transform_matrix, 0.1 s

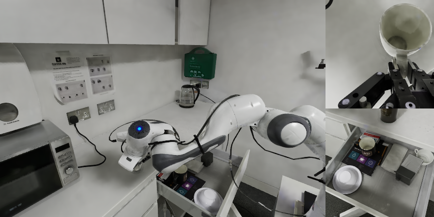R 740 372 80, 47 -28 -84, -52 -86 0, 17. Camera 225 763 612, 61 -71 -36, -76 -65 -2
matrix: 0.719 -0.517 0.465 0.740 -0.433 -0.856 -0.282 0.372 0.544 0.001 -0.839 0.080; gripper: 0.017

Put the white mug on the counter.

matrix: 0.719 -0.517 0.464 0.740 -0.433 -0.856 -0.282 0.372 0.543 0.001 -0.840 0.073; gripper: 0.004
